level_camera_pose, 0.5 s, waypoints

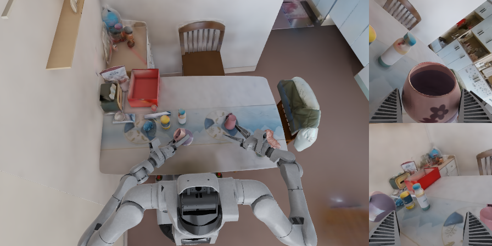R 263 1117 535, -71 30 63, 70 33 63, 119. L -24 1143 503, 63 31 71, 60 -77 -19, 108. Camera 1322, -1 88 47, 100 1 0
R566779384429530563570533563119 L494786376563531571560423481108

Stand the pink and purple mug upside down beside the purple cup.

R554775369427505568561550562120 L498777372571503570508400496068
